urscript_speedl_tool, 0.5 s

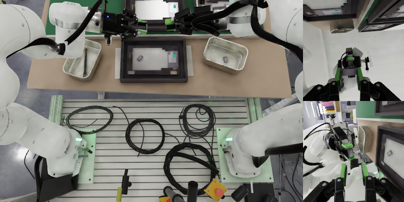R 68 774 566, -97 23 2, 23 97 -2, 27. L -31 783 561, 97 25 1, 1 -8 100, 28. Camera 973, 0 95 31, 100 0 0

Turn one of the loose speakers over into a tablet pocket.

speedl(in_tool([0.003, 0.066, -0.140, -1.10, 0.10, 0.00]), a=5) # right
rq_move(171) # right
speedl(in_tool([0.075, -0.055, -0.015, 0.37, 0.96, 0.61]), a=5) # left
rq_move(255) # left
